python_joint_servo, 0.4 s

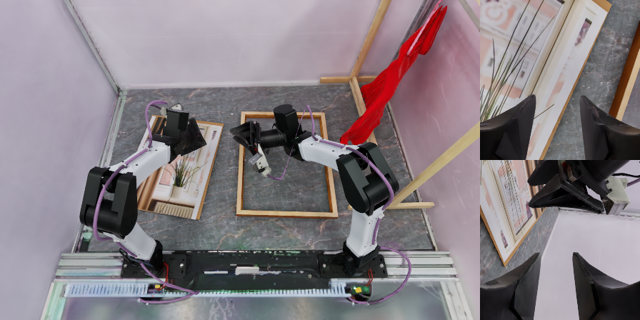R joints 29 109 67 13 -58 -110, 379 51 166, 0 97 -25, 9 25 96, 35. L joints -15 94 58 -12 -4 -34, 401 191 91, 67 -11 -73, 23 -91 34, 48. Camera -163 10 952, 50 3 -87, 0 -100 -3
right.servo_j([0.501, 1.902, 1.177, 0.226, -1.004, -1.919])
right.gripper.move(0.035)
left.servo_j([-0.263, 1.636, 1.020, -0.212, -0.074, -0.597])
left.gripper.move(0.048)

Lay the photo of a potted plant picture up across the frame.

right.servo_j([0.587, 1.866, 1.131, 0.245, -0.851, -1.915])
right.gripper.move(0.044)
left.servo_j([-0.119, 1.617, 1.053, -0.206, -0.001, -0.476])
left.gripper.move(0.047)
